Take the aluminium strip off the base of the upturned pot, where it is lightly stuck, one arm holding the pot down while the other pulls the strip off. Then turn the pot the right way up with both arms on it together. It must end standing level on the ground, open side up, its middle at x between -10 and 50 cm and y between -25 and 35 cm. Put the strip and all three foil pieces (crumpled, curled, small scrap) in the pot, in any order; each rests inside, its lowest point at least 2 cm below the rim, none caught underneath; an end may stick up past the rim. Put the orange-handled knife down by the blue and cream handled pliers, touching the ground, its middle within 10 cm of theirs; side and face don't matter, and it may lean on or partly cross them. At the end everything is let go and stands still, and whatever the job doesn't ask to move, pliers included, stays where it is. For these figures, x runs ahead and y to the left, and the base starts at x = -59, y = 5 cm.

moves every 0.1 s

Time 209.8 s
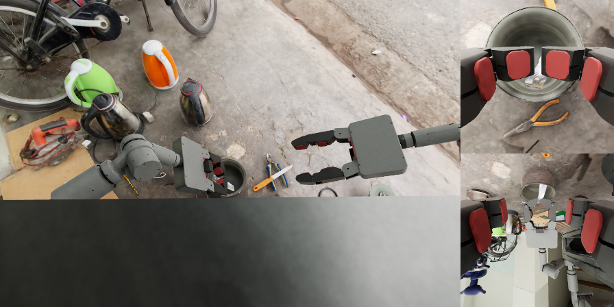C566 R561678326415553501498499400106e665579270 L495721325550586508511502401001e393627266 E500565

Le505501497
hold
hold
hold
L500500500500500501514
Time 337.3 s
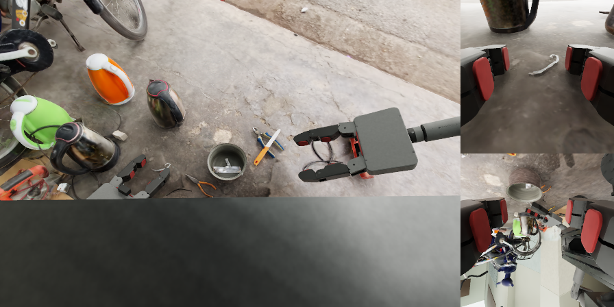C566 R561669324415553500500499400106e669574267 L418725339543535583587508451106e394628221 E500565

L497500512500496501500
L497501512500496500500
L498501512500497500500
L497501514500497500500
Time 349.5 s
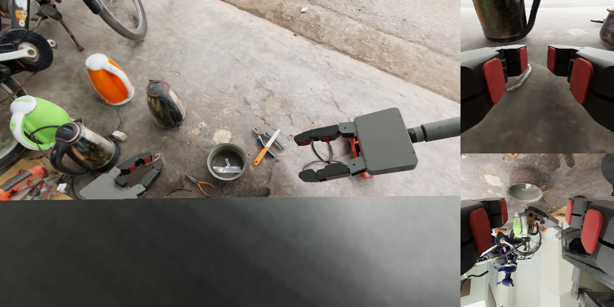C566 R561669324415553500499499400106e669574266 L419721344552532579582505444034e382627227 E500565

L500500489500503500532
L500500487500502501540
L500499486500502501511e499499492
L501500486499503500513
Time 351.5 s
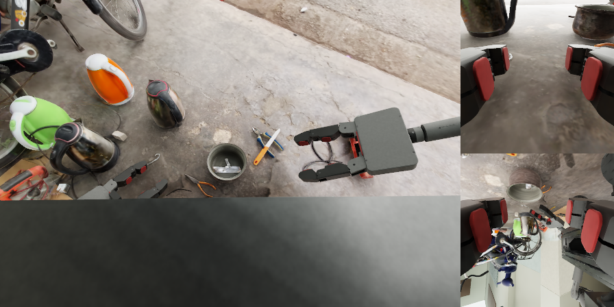C566 R561669324415553500499499400106e669574267 L420721327560534572576504435106e377625221 E500565

L501500496500501500500
L500500496
L500500496
L500500496500501500500
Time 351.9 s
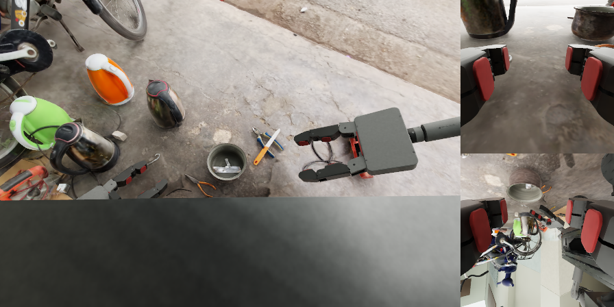C566 R561669324415553500499499400106e669574267 L421720327561533572575504434106e377625221 E500565

L500500497
hold
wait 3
B505501500
B509502499
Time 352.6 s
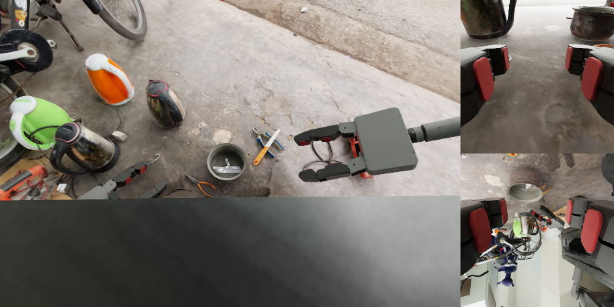C566 R561669324415553500499499400106e669574267 L420720327561533572575504434106e377625222 E500565

B514503499
B517504499
B519504499
B519505499
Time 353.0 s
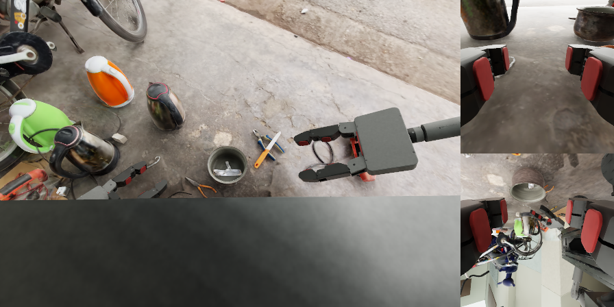C566 R560669323415553501498499400106e667574264 L419720327562533571574504433106e374625222 E500565

B519505499
B519505499
B519505499
B519505499
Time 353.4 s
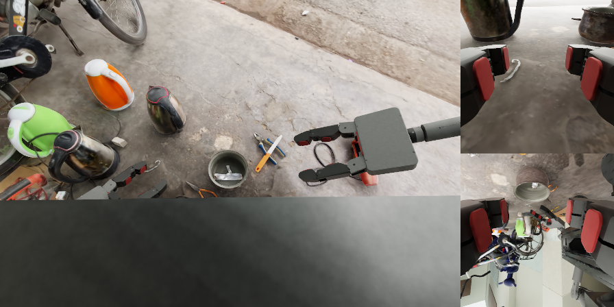C565 R561667322415553500500499400106e669572264 L420718324561533572575504434106e377623219 E500565

B519506499
B519506499
B519506499
B519506499
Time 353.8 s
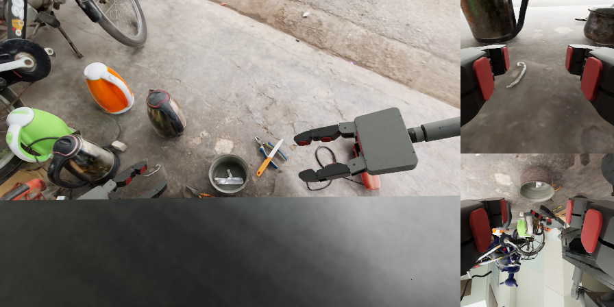C566 R560666321415553500499499400106e668571263 L419717324562533571575504434106e375622219 E500565

B519506498
B519506498
B519506498
B514505499
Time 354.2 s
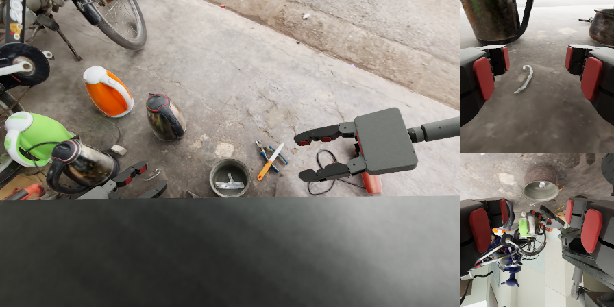C565 R561668323415553500499499400106e669574265 L420719325562533572575504434106e377625219 E500565

B509504499
B505503500
hold
hold
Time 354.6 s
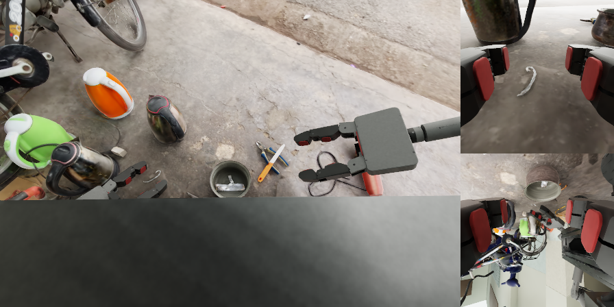C566 R559670321415553500499499400106e667575263 L418721323562533571575504434106e374626218 E500565

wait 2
L500502500
L499503501
L499503501
L499503501
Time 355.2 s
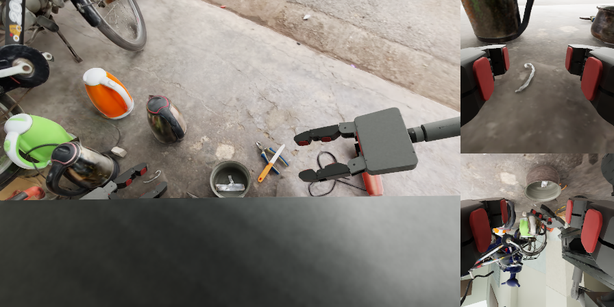C566 R559670321415553500499499400106e667575263 L418722322562534571575504434106e374626219 E500565

L499503501
L499502501
L499502501
L499503501
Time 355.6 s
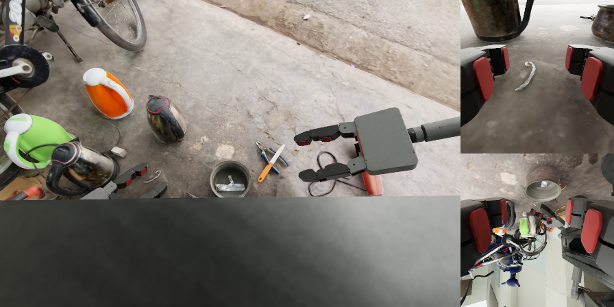C566 R559670321415553500499499400106e667575263 L417723322562534571574504433106e373626222 E500565

L499504501
L499503502
L499503502
L499502501
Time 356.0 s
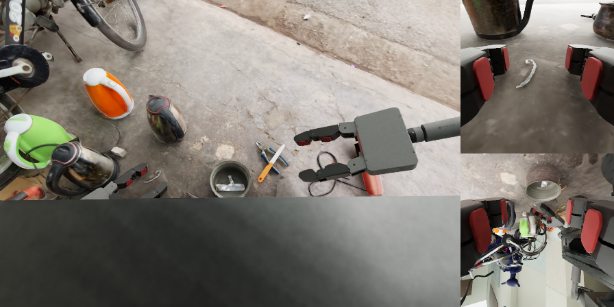C566 R559670321415553500499499400106e667575263 L417725322562534571574504433106e372626225 E500565

L498502501e501501501
L498502501500500501500
L498502502e500500501
L498502501
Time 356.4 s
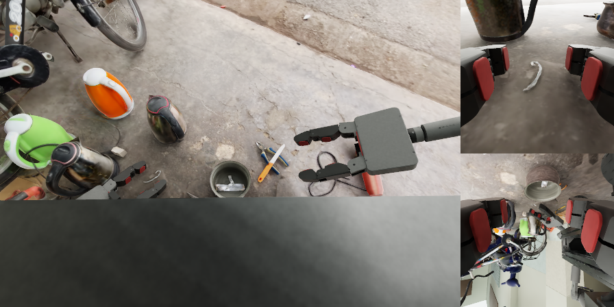C566 R559670321415553500499499400106e667575263 L416724325561533572575505434106e372626227 E500565

L499502500
L500502500
L500502500
L500502501
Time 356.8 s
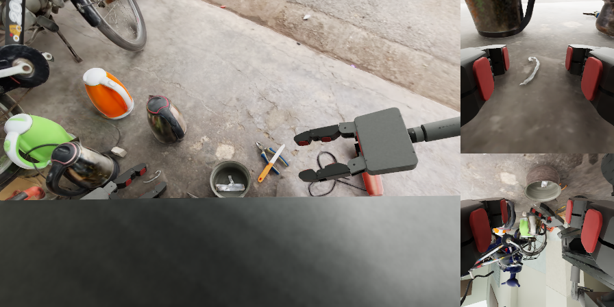C566 R559669321415553500499499400106e667575263 L416726323561534571575505434106e371626229 E500565

L500502501
L500502501
L500502500
L500502501
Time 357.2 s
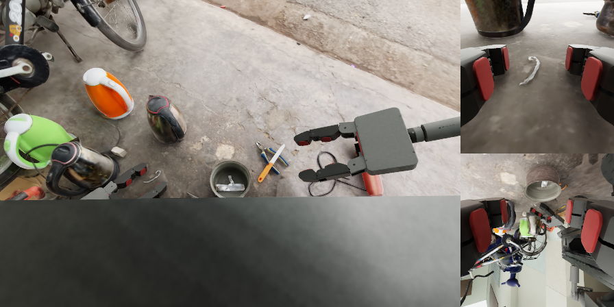C566 R559669321415553500499499400106e667575263 L416726323561534572575505434106e371626232 E500565

L500500500
L500500500
hold
hold
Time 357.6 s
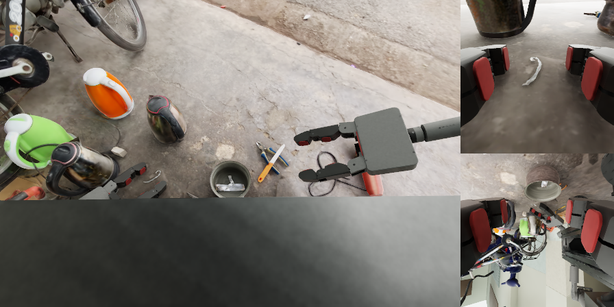C566 R559669321415553500499499400106e667575263 L415726324561534572575505434106e370626233 E500565

L500502500
L499503499
L499502499
hold
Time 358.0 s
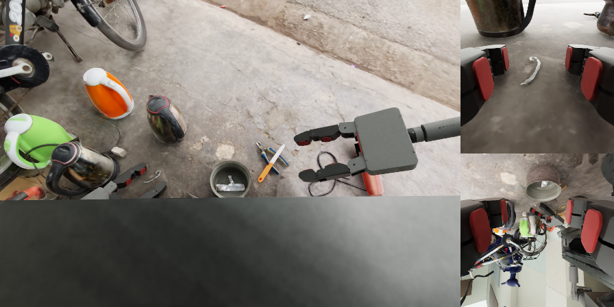C566 R559669321415553500499499400106e667575263 L416726324561533572575505434106e369625235 E500565

hold
hold
L500502500
L500502500
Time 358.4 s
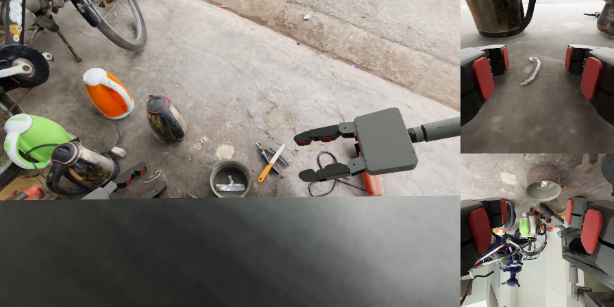C566 R559669321415553500499499400106e667575263 L416726324561533572575505434106e369625236 E500565

hold
L500502499
L500502499
hold
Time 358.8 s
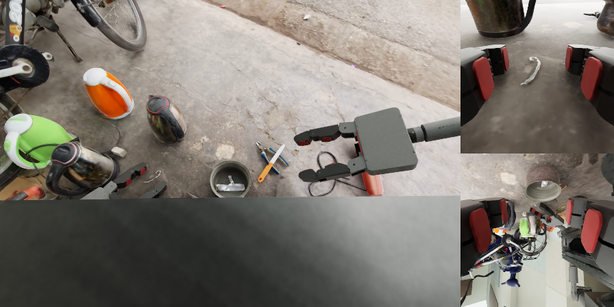C566 R559669321415553500499499400106e667575263 L416726324561533572575505434106e369625236 E500565

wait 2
L500500500
L500497500
L501498501
L502499502
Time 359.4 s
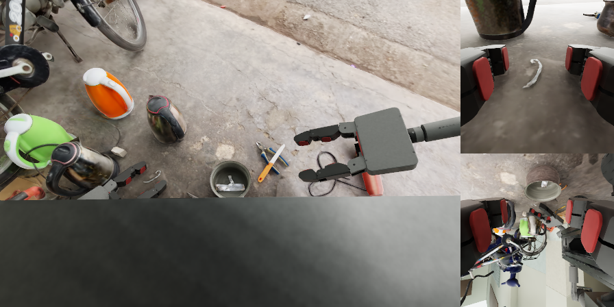C566 R559669321415553500499499400106e667575263 L416726325562533572574506433106e370626234 E500565

L503501501e510504480
L503501501e507502488
L502501500
L501502500
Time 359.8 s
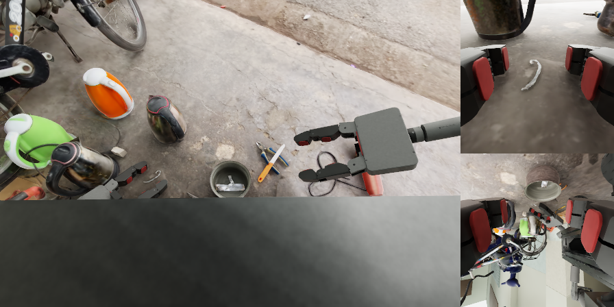C566 R559669321415553500499499400106e667575263 L417726325561534571575506434106e372626230 E500565

L500504500
L500503500
L500502501
L499503500
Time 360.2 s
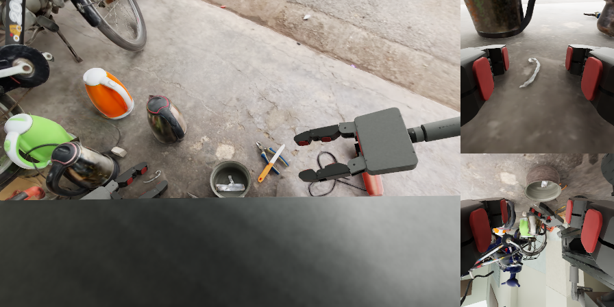C566 R559669321415553500499499400106e667575263 L417726325561533572575505434106e371626233 E500565

L499502500
hold
hold
hold
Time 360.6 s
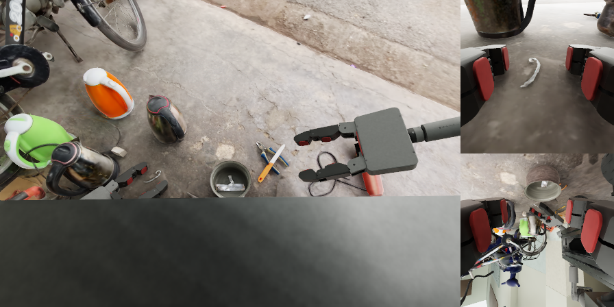C566 R559669321415553500499499400106e667575263 L417726325561533572575505434106e370626235 E500565

Le503502496
Le504502495
Le504502495
Le504502494
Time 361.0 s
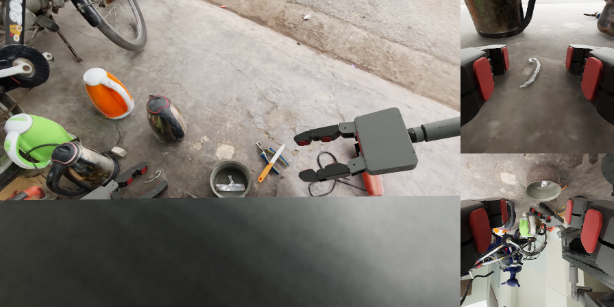C566 R559669321415553500499499400106e667575263 L417726325561533572575505434106e370626236 E500565

Le505502494
Le505502494
Le505502493
L500502500500500500480
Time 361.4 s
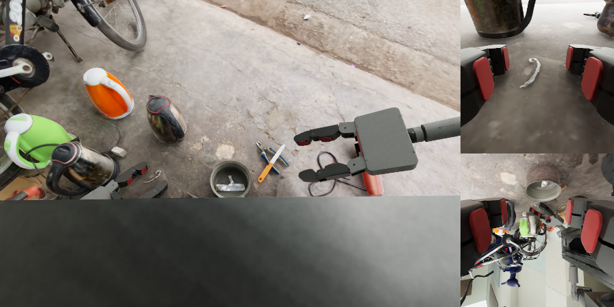C566 R559669321415553500499499400106e667575263 L417727325561533572575505434086e370626236 E500565

L500503500500500500480
L500503500500500500496
L500503500500500500481
L500504499500500500509
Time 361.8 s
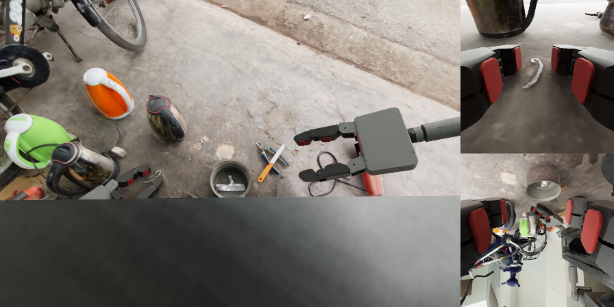C566 R559669321415553500499499400106e667575263 L416727326561533572575505434053e369625238 E500565

L500503499500500500485
L500504498500501501496
L501503498500501500490
L500502499500500500519
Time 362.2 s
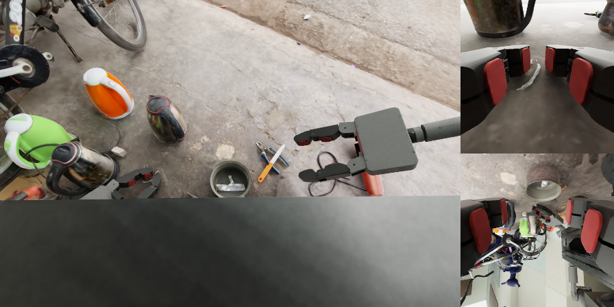C566 R559669321415553500499499400106e667575263 L417727325561533572575505434034e369625238 E500565

L499502500
L500502500
L500502500501500500506
hold
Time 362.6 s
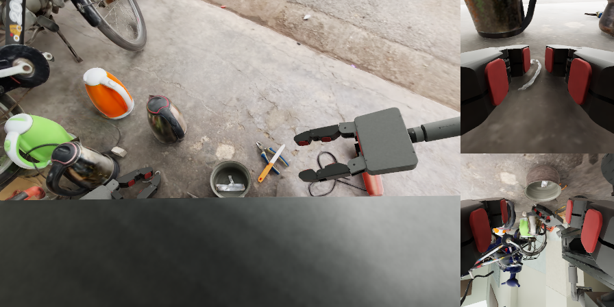C566 R559669321415553500499499400106e667575263 L417727326561533572575505434034e369625238 E500565

L499502499
L499502499500501500505
hold
hold
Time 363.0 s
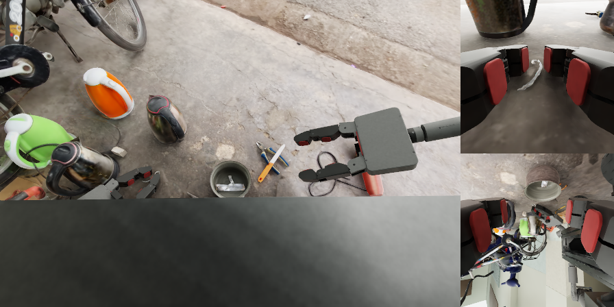C566 R559669321415553500499499400106e667575263 L416727326561534572575505434034e369625239 E500565

hold
L500501500501500500505
hold
L500502499500500500505
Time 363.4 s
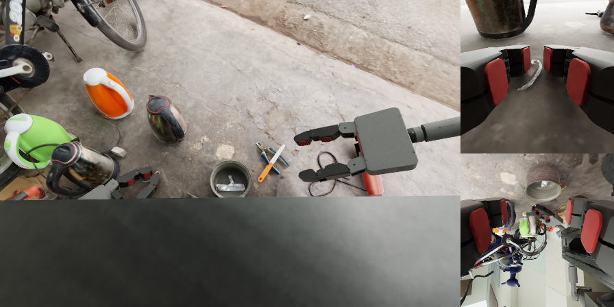C566 R559669321415553500499499400106e667575263 L416727326561533572575506434036e369625239 E500565

L500502499500500499506
hold
L500502499500501500507
L500501500
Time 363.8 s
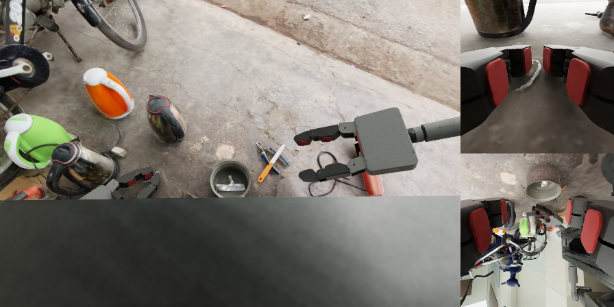C566 R559669321415553500499499400106e667575263 L417727326561533572575505434034e369625239 E500565

hold
hold
L499502500501500500507
hold
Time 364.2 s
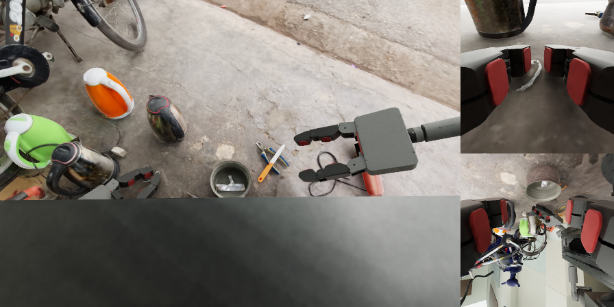C566 R559669321415553500499499400106e667575263 L417727326561533572575505434037e368625239 E500565

L499501500500500500506
L499501499
L500501499
L500502499500500500507
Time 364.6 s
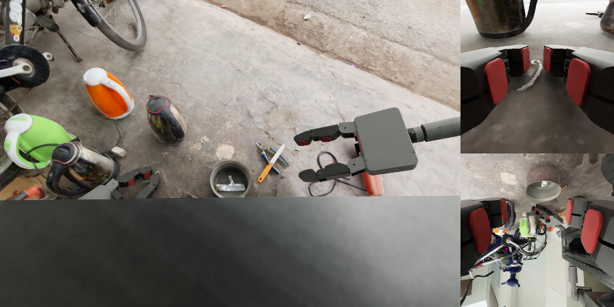C566 R559669321415553500499499400106e667575263 L416727326561533572575505434034e368625239 E500565

hold
L500501500501501500508
hold
L500501500500500499505
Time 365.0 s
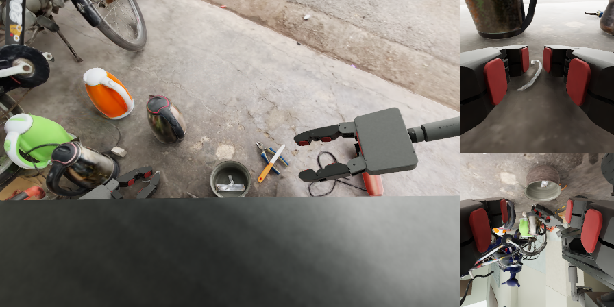C566 R559669321415553500499499400106e667575263 L417727326561533572575505434034e368625239 E500565

hold
L500501499501500500505
hold
L500501499500501500506
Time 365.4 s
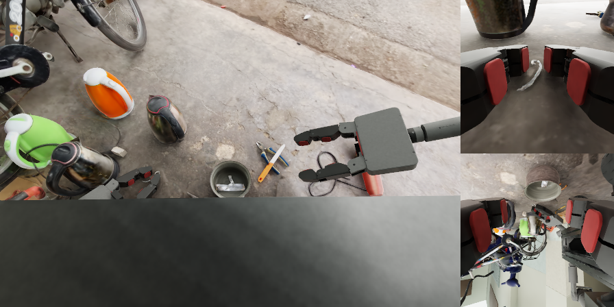C566 R559669321415553500499499400106e667575263 L417727326561533572575506434036e368625238 E500565

hold
hold
hold
hold
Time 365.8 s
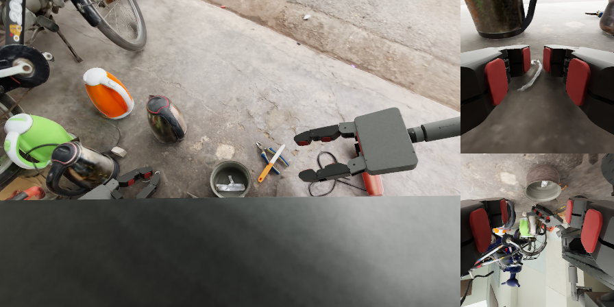C566 R559669321415553500499499400106e667575263 L417727326561534572575505434035e368625239 E500565

L499501500500500500506
hold
L500501500500500500508
hold
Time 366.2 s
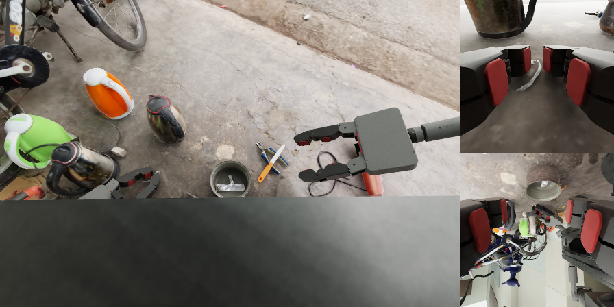C566 R559669321415553500499499400106e667575263 L417727326561534572575505434034e368625239 E500565

hold
hold
hold
L500501499500500500507
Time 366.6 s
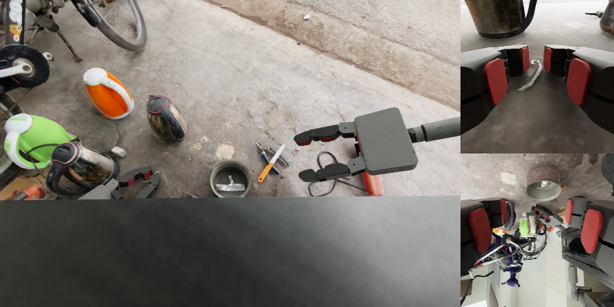C566 R559669321415553500499499400106e667575263 L417727326561533572575505434036e368625239 E500565

hold
hold
L499501500501500500508
hold
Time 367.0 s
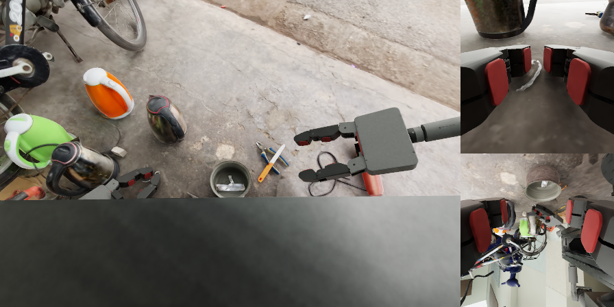C566 R559669321415553500499499400106e667575263 L417727326561533572575505434033e368625239 E500565

hold
L500501499500500499508
hold
L500501500500501500507
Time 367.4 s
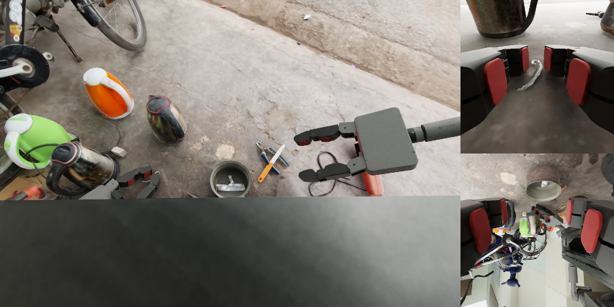C566 R559669321415553500499499400106e667575263 L417727326561533572575505434034e368625238 E500565

hold
L500501500501500500505
hold
L500501499500500499508
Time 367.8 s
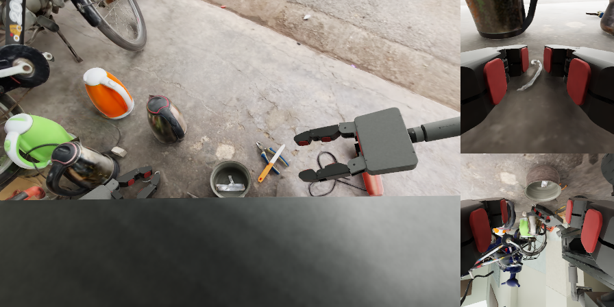C566 R559669321415553500499499400106e667575263 L417727326561533572575506434036e368625238 E500565

hold
hold
L500501500500501500505
hold
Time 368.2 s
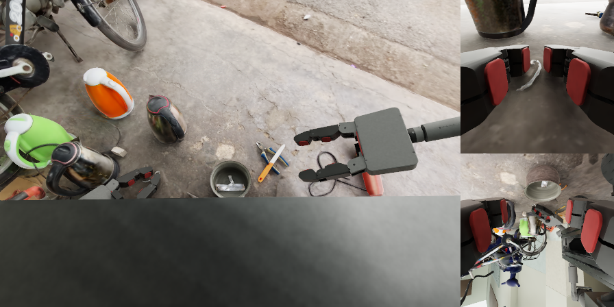C566 R559669321415553500499499400106e667575263 L417727326561533572575505434036e368625239 E500565

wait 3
L499501499
L498501497
L499501497
L499501497
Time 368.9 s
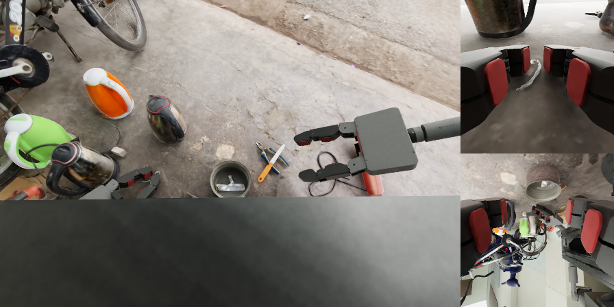C566 R559669321415553500499499400106e667575263 L417727326561533572575505434036e368625238 E500565

L498502497
L498502496
L499502497
L498502498
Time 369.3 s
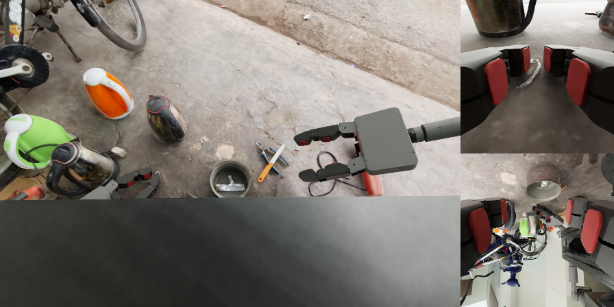C566 R559669321415553500499499400106e667575263 L416727325561533572575505434036e368625238 E500565

L498502497
L498502497
L499502498
L500502499
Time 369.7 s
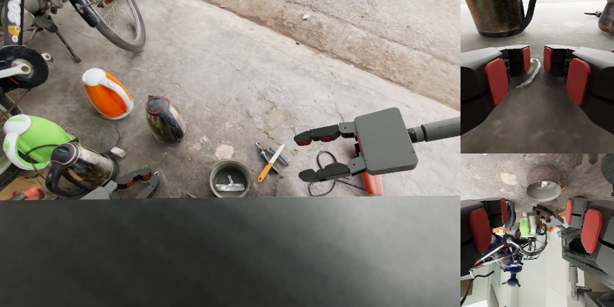C566 R559669321415553500499499400106e667575263 L416727324561534572575505434036e367625238 E500565

L500502499
L500502499
L500502498
L500502498
L499502499
hold
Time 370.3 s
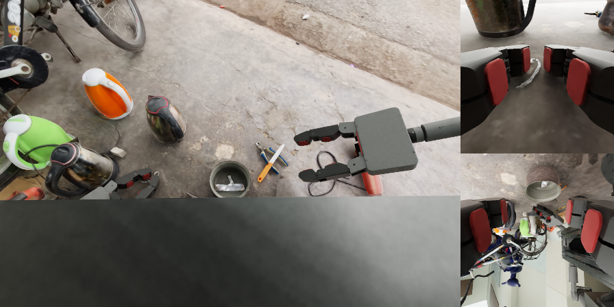C566 R561668320415553500499499400106e669573263 L417725324561534572575505434036e370623237 E500565

L499502498500500500500
L498502497
L498503496
L498503497
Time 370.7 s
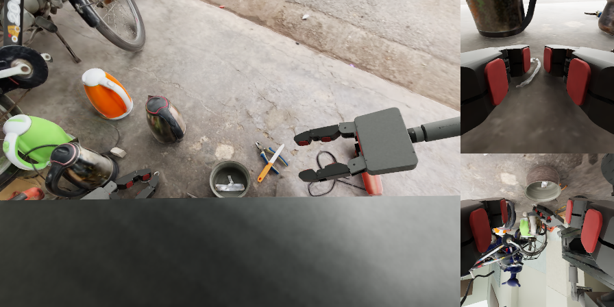C566 R561668320415553500499499400106e669573263 L417725323560534572576505435036e369623236 E500565

L498503498
L499502498
L500502498
L499503498
